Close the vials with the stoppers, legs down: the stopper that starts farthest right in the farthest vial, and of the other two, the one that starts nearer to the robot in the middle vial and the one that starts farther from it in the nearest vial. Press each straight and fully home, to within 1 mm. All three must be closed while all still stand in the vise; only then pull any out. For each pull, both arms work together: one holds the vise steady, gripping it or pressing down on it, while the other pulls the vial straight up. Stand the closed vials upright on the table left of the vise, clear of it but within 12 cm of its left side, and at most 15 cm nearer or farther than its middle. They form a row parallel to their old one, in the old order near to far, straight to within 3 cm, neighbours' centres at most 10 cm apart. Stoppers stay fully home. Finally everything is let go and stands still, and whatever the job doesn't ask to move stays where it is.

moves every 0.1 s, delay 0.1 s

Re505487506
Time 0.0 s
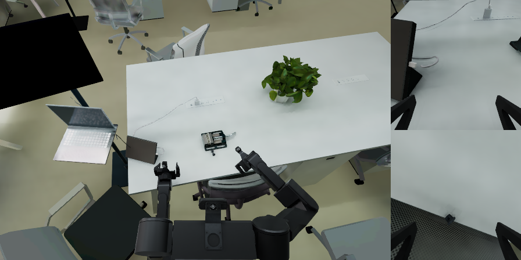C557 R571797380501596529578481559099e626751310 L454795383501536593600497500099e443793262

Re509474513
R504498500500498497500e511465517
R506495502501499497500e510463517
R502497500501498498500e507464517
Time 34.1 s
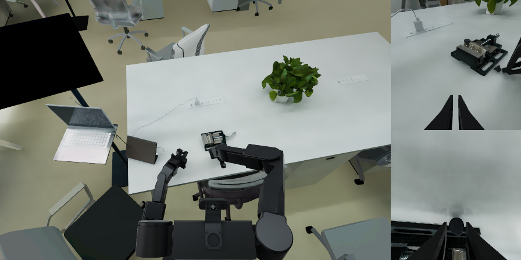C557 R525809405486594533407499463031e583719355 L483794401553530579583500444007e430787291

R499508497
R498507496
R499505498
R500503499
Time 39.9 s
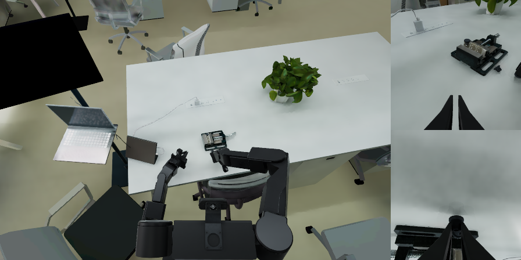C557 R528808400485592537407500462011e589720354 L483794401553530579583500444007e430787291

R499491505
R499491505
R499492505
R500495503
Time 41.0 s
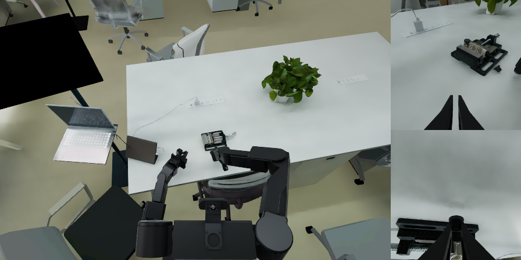C557 R527806401483591537407498464011e590718354 L483794401553530579583500444007e430787291

R501494501494512512500
R502501498493513512500
R502507494491513511500
R502507495490513511500
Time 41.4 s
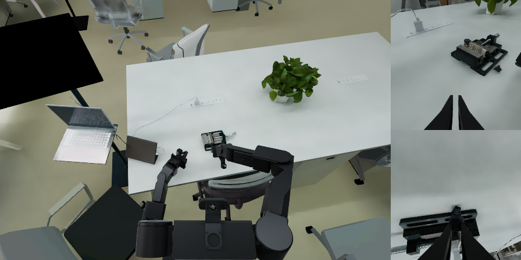C557 R527801402473591533404479480011e595720351 L483794401553530579583500444007e430787291

R503504497490513511500
R507505499490514511500
R510509498490514510500
R510511497489514510500
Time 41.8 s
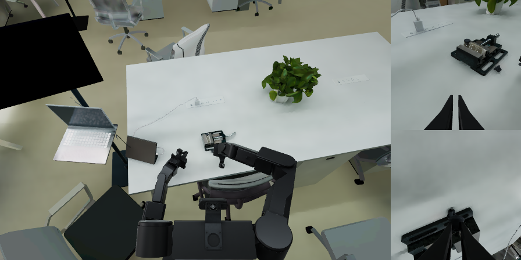C557 R526799400462589526408461500011e599724348 L483794401553530579583500444007e430787291

R508511496488513509500e508510493
R508510497488513509500e506509494
R509509499489513508500
R510510499488514508500
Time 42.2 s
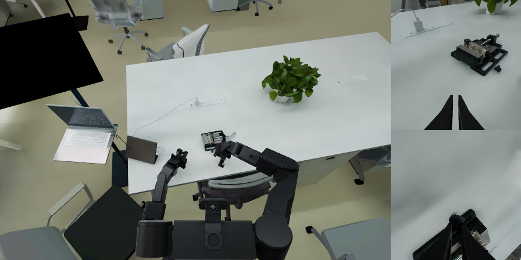C557 R526799399452586519417449521011e603727346 L483794401553530579583500444007e430787291

R509513496487513508500
R508513496486513508500
R509512497486513507500
R509512498486513507500
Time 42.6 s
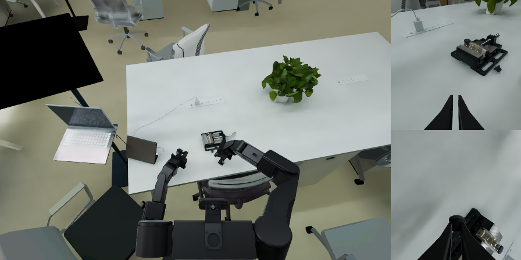C557 R527800398444582513429444544011e605731343 L483794401553530579583500444007e430787291

R509512497485512507500
R509513496484512507500
R508514497484512506500
R506514497484511506500
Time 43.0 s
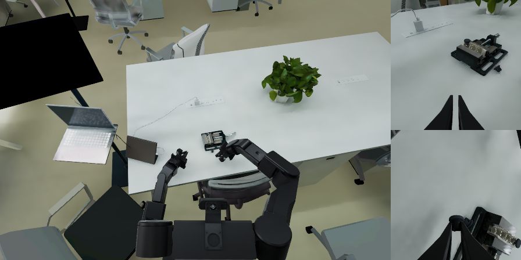C557 R529800397436577506444448564011e605734342 L483794401553530579583500444007e430787291

R505514496483511506500
R501514496483511506500
R499514495483510506500
R500514495483509505500e489505504
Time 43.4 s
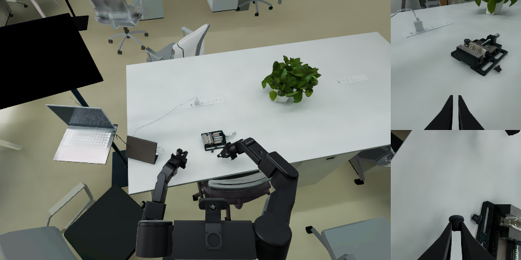C557 R532801396429571500459459582011e605736341 L483794401553530579583500444007e430787291

R501515496482509505500e488503506
R503517497482508502500
R501514499482509503500
R499511501482508503500
